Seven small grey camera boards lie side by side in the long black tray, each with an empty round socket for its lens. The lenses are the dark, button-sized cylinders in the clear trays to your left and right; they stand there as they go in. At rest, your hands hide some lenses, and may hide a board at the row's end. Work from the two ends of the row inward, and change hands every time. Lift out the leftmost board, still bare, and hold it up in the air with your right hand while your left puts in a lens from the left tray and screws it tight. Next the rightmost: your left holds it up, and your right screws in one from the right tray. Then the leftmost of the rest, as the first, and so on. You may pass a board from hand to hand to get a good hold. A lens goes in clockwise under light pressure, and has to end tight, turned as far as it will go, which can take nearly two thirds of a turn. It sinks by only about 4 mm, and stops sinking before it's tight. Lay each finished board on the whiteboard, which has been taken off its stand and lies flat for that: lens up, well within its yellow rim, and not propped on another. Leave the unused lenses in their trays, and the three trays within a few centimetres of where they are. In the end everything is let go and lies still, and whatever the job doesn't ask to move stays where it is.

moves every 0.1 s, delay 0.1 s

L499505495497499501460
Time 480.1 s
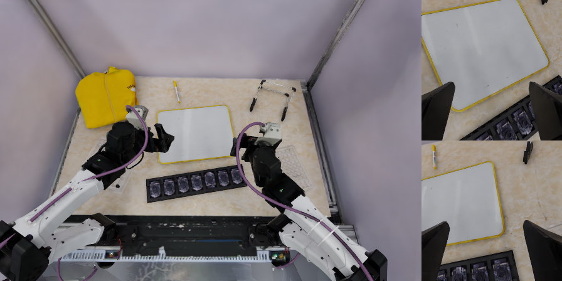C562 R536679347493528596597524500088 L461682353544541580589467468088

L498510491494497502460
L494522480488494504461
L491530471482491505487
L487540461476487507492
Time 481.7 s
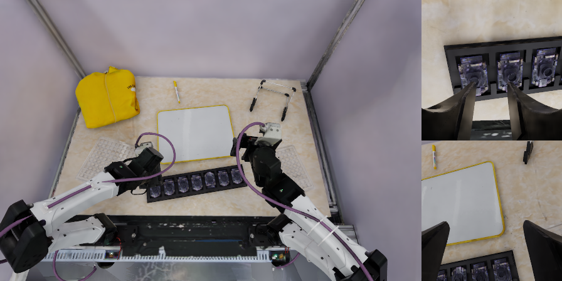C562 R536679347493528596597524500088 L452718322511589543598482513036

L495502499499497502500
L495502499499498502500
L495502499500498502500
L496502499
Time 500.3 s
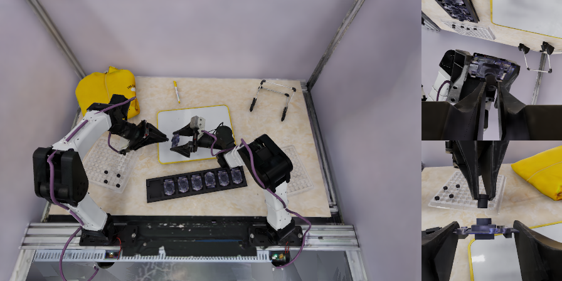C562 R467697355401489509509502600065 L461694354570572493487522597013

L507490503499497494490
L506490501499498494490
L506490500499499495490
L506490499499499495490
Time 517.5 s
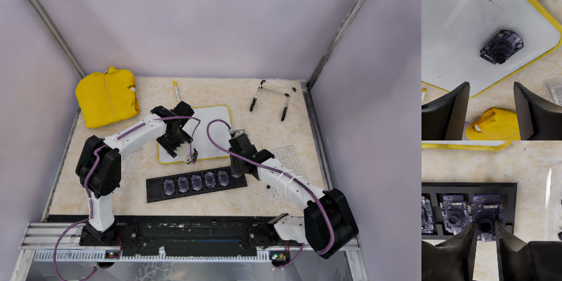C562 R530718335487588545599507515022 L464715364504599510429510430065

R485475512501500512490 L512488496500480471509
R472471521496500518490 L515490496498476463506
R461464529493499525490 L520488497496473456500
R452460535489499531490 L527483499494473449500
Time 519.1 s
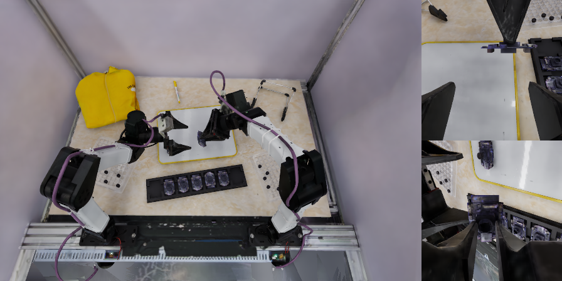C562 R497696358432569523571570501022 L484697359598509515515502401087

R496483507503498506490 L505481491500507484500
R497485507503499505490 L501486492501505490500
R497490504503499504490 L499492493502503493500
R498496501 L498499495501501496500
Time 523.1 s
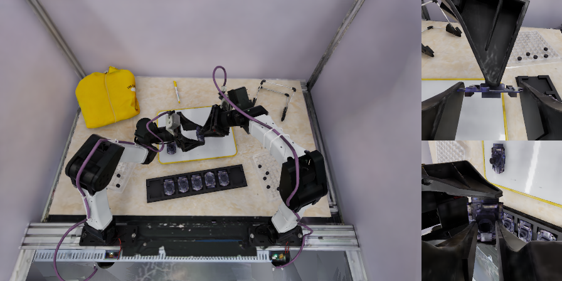C562 R496691360427564524567574504022 L497692358599490509508496400064

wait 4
R500500499499500500525
R500500499499500500525
R500500499499500500523
hold
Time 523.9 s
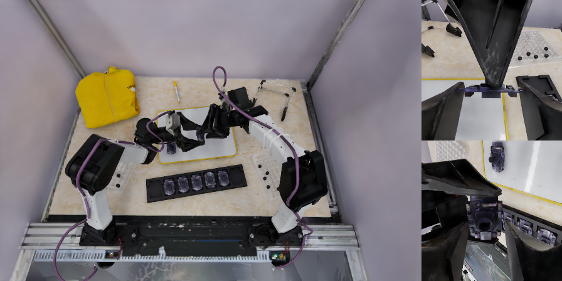C562 R497692360428565524567574503045 L497692358599490509508497400064

hold
R499499501
R499499501
R499499501
hold
R502497502
R505494502
R510489502
R515484503
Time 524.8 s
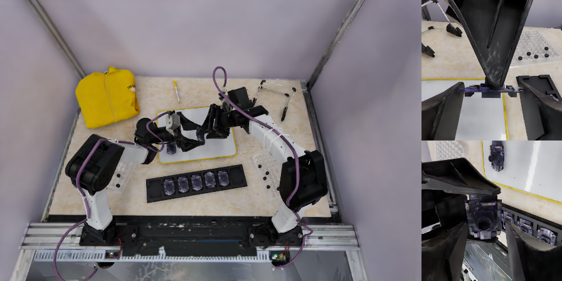C562 R497692359428565523567574502046 L497692358599490509508497400065

R519480502502498500500
R521476502503497499500
R526483495505491496500
R530491488506487493500
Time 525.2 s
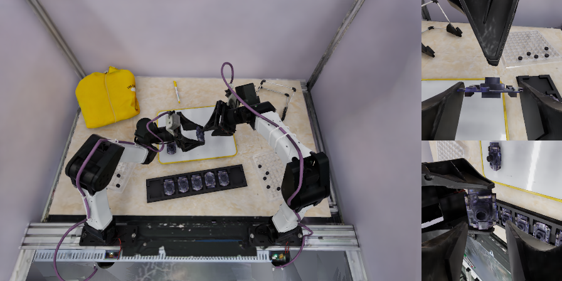C562 R503688361428565524567574501046 L497692358599490509508497400065

R538505479508479488484
R544514472510473484484
R552520466513466479489
R559524461515462476500
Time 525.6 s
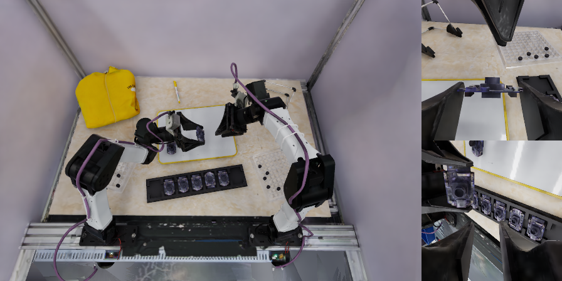C562 R514689357432571517573566517030 L497692358599489509508497400065

R568529457517457473500
R575533454518454470500
R580539449516452467500
R583543448516450465500
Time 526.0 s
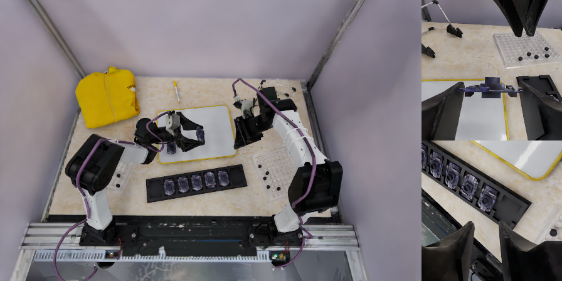C562 R532696346445583508573543553030 L497692358599489509508497400065

R583542450516450465500
R584540454516450466500
R578537461515453468500
R572535469514455469500
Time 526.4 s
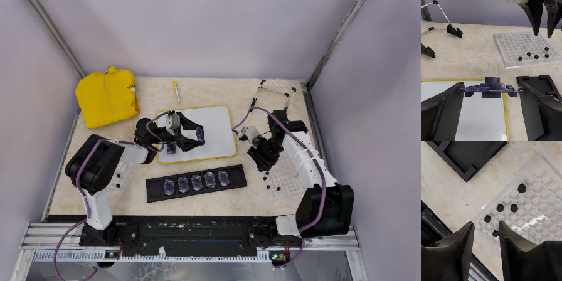C562 R554708330469595504552513584030 L497692358599489509508497400065

R559534477512459472500
R548533483511463474500
R533528492508470479500
R522524497506477483500
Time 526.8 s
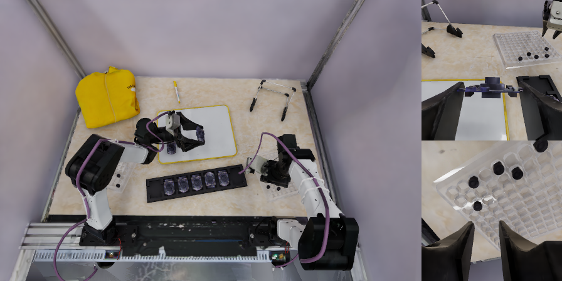C562 R569718320490599510521492598030 L497692358599489509508497400065

R510517504503485488500
R503514505500491492500
R499509503499494494500
R500508500497496495500
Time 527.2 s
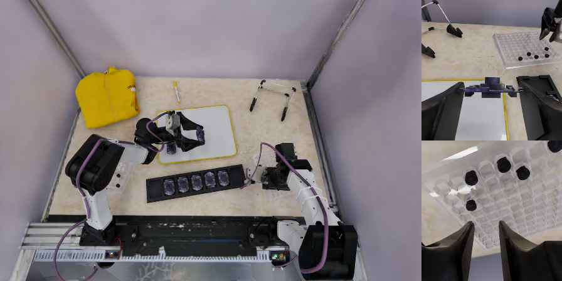C562 R572722321497599516506484599030 L497692358599489509508497400065

R502508496495498496500
R504508494495499496500
R504508493494499496500
R504508492495499496500
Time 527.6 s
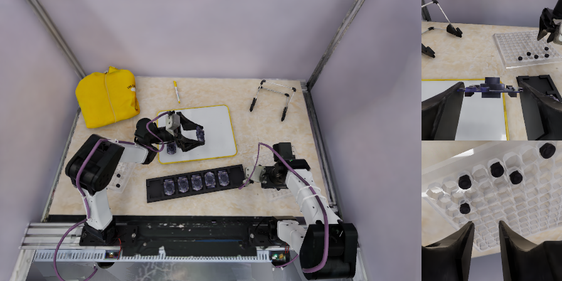C562 R571722322497598518504483598030 L497692358599489509508497400065

R504508492494499497500
R503507492495499497500
R502504495496499498500
R501502496
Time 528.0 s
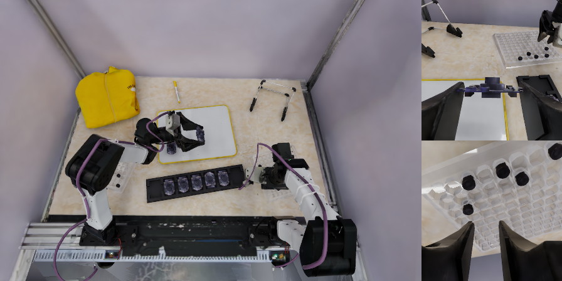C562 R572724321499599514504486599030 L497692358599489509508497400065

R500501497
R500500497
R500500497
R500500498
hold
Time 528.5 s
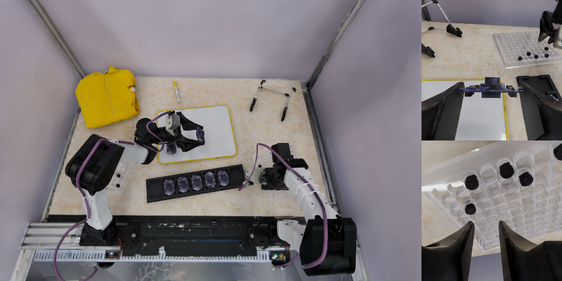C562 R572724321500599513503487599030 L497692358599489509508497400065

hold
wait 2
R500503499498501500500
R501506497497501500500
R502512494493501500500
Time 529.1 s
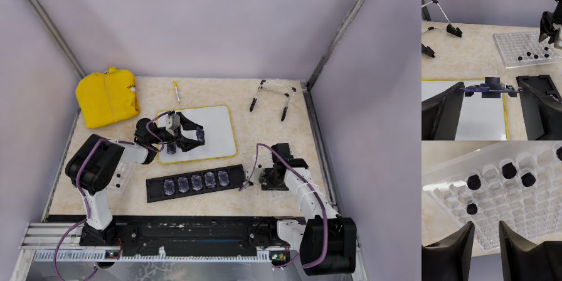C562 R572724320500599511503489599030 L497692358599489509508497400065

R502516491491501500500
R502516491491501499500
R502514492493500500500
R501507497
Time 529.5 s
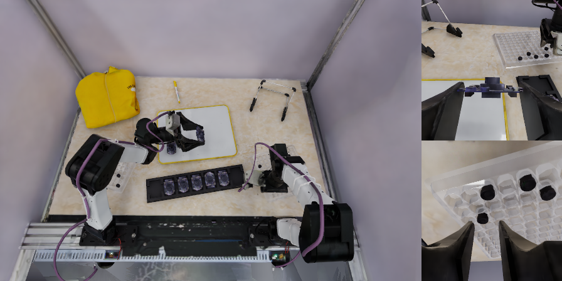C562 R572729317500600501502499600030 L497692358599489509508497400065

R501503501
R501501503
R501501503
R501501503
R501501502
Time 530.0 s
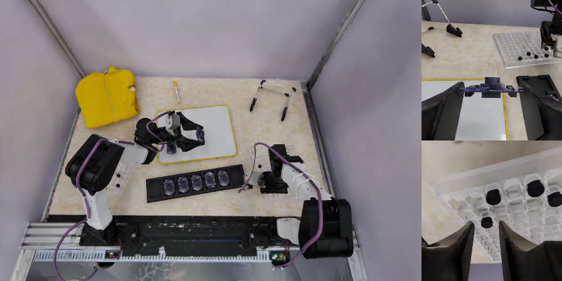C562 R572730316500600499502501600030 L497692358599489509508497400065

R501501502
hold
hold
hold
